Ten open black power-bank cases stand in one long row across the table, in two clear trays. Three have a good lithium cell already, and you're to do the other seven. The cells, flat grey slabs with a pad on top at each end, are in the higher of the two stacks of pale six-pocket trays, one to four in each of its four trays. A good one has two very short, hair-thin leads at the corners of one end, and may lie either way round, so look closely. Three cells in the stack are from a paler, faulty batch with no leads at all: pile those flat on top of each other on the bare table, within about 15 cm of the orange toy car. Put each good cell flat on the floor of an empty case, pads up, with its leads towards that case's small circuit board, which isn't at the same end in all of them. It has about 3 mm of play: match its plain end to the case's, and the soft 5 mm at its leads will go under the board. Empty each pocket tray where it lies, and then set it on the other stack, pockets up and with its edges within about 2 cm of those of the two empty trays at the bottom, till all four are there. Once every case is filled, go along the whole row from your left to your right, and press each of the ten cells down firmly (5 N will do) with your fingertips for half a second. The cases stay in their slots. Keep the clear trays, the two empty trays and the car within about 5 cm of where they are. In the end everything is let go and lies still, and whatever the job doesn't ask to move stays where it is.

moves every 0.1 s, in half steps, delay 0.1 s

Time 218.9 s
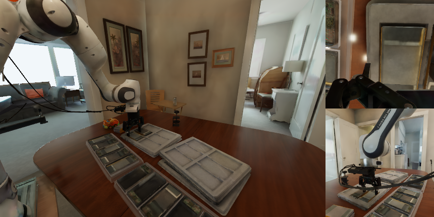C517 R451603441495600497564505577088e407463364

R500504500500500500483
R500504500500500500485
R500504500500500500495
hold
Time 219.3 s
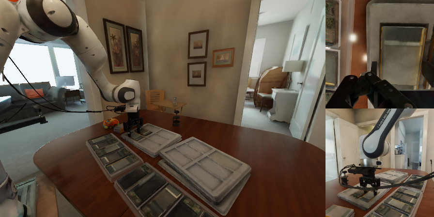C517 R451603441495600497564505577071e408463364

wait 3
R500502502
R500506502
R500508502
R500510502
R498510502
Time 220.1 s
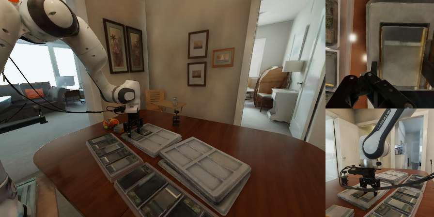C517 R451604441495600497564505577071e408464364

R498508502
R498504502
hold
hold
